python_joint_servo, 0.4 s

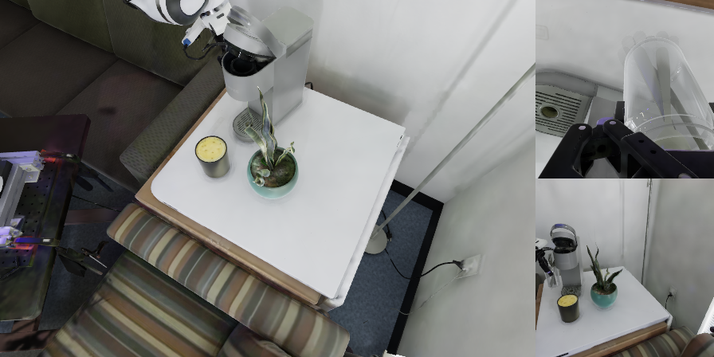R joints 39 60 -9 -73 -14 142 70, 690 383 102, 30 -14 -94, 43 90 0, 75. Camera 712 -356 778, 4 45 -89, 100 -8 0
arm.servo_j([0.684, 1.040, -0.162, -1.275, -0.246, 2.477, 1.218])
arm.gripper.move(0.075)

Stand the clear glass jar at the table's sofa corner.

arm.servo_j([0.686, 1.062, -0.165, -1.258, -0.245, 2.478, 1.229])
arm.gripper.move(0.088)
